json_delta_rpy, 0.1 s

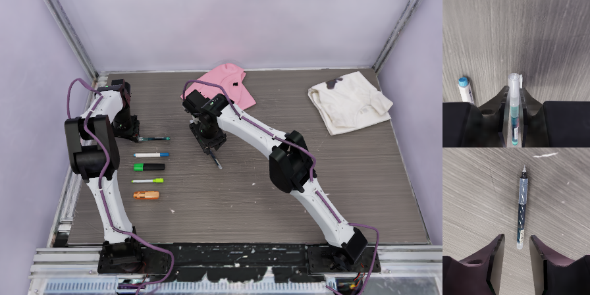R 353 81 58, 20 19 -96, 54 -84 -5, 30. L 417 355 27, 1 23 -97, 100 4 2, 11. Camera -159 15 966, 49 3 -87, 0 -100 -3

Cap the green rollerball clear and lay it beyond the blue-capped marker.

{"left": {"position": {"x": -0.1, "y": 0.0, "z": -0.5}, "grip": 0.00}}
